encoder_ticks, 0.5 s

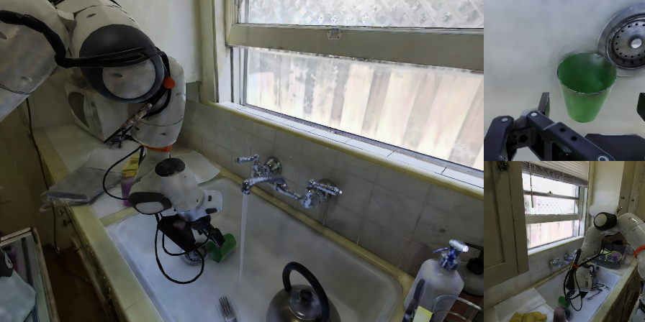R joints -21 51 25 -136 32 209 -47, 499 7 -80, 33 3 -94, -11 99 0, 89. Camera 163 -532 547, 58 67 -47, 76 -65 1
1814,2629,2333,504,2414,4426,1519,89

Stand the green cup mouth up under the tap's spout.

1819,2640,2330,514,2406,4428,1526,89
